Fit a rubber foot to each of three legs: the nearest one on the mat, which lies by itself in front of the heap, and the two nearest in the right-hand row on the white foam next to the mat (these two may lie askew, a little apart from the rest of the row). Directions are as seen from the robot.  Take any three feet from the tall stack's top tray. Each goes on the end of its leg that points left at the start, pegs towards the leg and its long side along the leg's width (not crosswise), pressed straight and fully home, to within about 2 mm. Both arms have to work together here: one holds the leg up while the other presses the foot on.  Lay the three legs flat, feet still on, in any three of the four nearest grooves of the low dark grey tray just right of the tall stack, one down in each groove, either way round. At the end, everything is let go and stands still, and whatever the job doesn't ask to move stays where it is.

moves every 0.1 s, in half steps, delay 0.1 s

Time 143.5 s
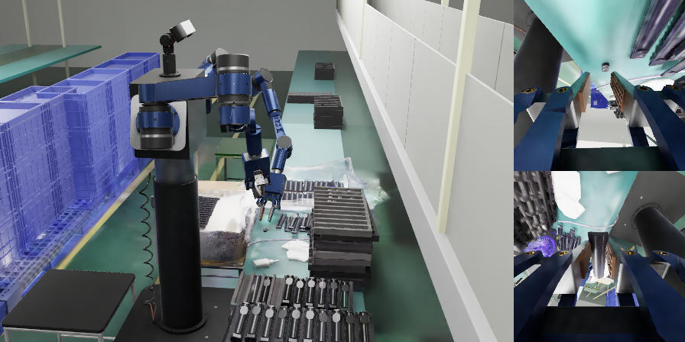C520 R499677676506589544403516481020 L505724724476570433594500466028

L497514476
L497502494
hold
hold
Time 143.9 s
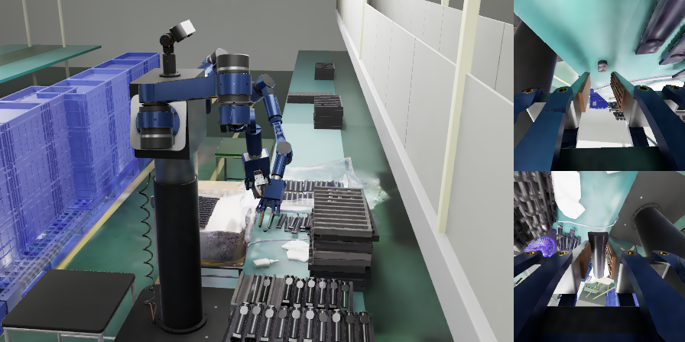C520 R499677676506589544403516481020 L505727719476570433594500466028

hold
L500502500
hold
L500502502
L502504502
L502504502
L502504502
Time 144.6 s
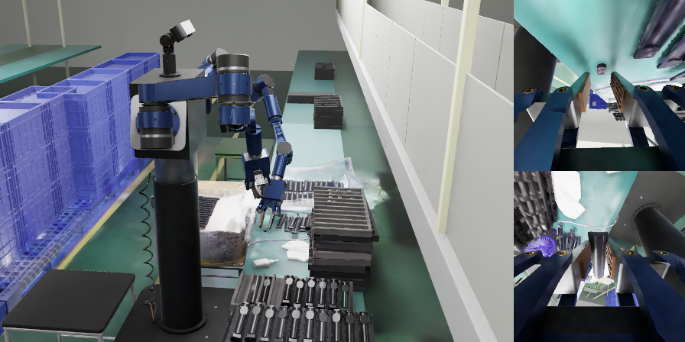C520 R499677676506589544403516481020 L505728719476570433594500467028

L502504502
L502504502
hold
L500502500
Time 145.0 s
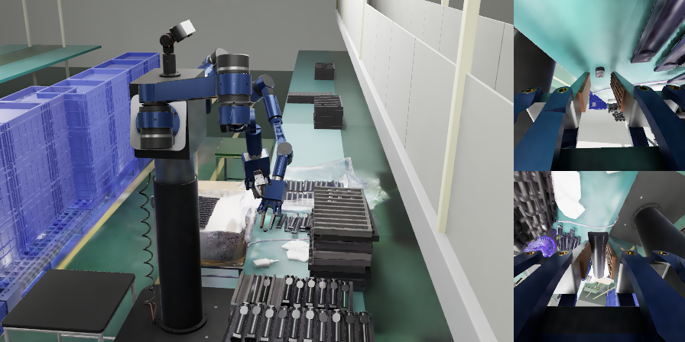C520 R499677676506589544403516481020 L506729720477571433594500467028

L500504500
hold
hold
L500502498
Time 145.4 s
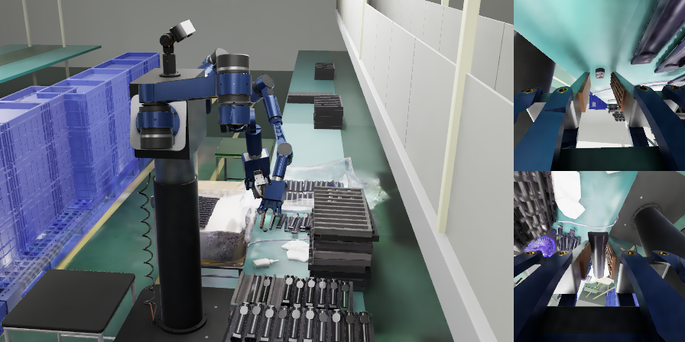C520 R499677676506589544403516481020 L506729720477570433594500467028

hold
L500504498
L502504498
hold
L500502498
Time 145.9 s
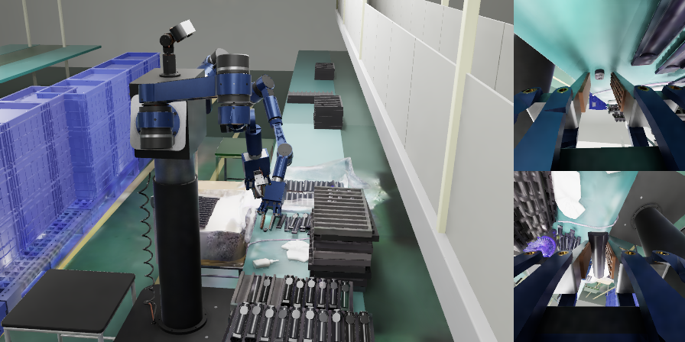C520 R499677676506589544403516481020 L506730720477571433594500467028

hold
L500502498
L500500500
L500500500
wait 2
L498500498500500500495
L498500496500500500495
L498498496500500500489
L496498496500500500489
